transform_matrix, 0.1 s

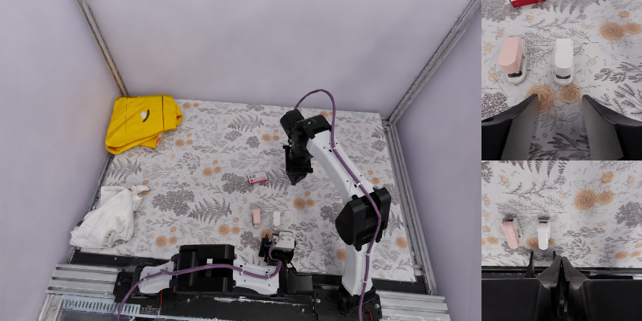R 332 -124 164, 8 0 -100, 4 -100 0, 3. L 180 -83 36, 97 1 -24, 1 -100 -1, 52. Camera -106 25 987, 52 3 -86, 8 -100 2
right matrix: 0.996 0.044 0.078 0.332 0.043 -0.999 0.004 -0.124 0.078 -0.001 -0.997 0.164; gripper: 0.003
left matrix: 0.243 0.006 0.970 0.180 -0.012 -1.000 0.009 -0.083 0.970 -0.014 -0.243 0.036; gripper: 0.052

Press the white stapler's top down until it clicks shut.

right matrix: 0.996 0.042 0.079 0.332 0.042 -0.999 0.005 -0.124 0.080 -0.002 -0.997 0.164; gripper: 0.043
left gripper: 0.053
